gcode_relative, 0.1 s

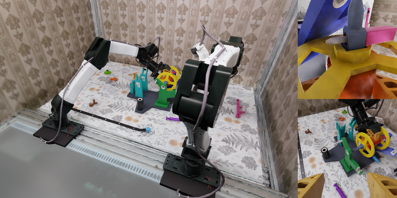R 263 -205 273, 42 79 -45, 89 -46 1, 53. L 465 -62 116, -2 -87 -50, 12 -50 86, 51. Camera -405 -304 598, 76 31 -58, 38 -92 0

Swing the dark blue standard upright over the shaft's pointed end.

T1 G91 G1 X0.0 Y0.0 Z0.0 A0.0 B0.0 C0.0 S53.6
T2 G91 G1 X0.2 Y-0.2 Z0.7 A0.0 B0.0 C0.0 S40.5
